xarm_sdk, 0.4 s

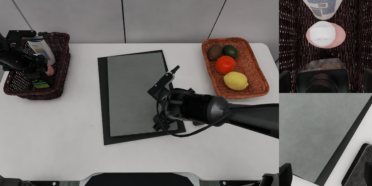R 260 -108 94, 34 -8 -94, 65 -70 30, 84. L 422 390 122, 32 1 -95, 2 -100 0, 84. Camera -3 2 688, 49 0 -87, 0 -100 0
right.set_servo_cartesian([259.9, -108.1, 93.7, 162.4, -10.8, 46.5])
right.set_gripper_position(721)
left.set_servo_cartesian([421.7, 390.2, 121.7, -180.0, -18.5, 1.0])
left.set_gripper_position(720)

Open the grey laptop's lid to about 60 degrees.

right.set_servo_cartesian([249.2, -76.9, 94.3, 155.0, -7.1, 57.8])
right.set_gripper_position(742)
left.set_servo_cartesian([417.3, 388.5, 166.1, -180.3, -17.8, 1.4])
left.set_gripper_position(725)
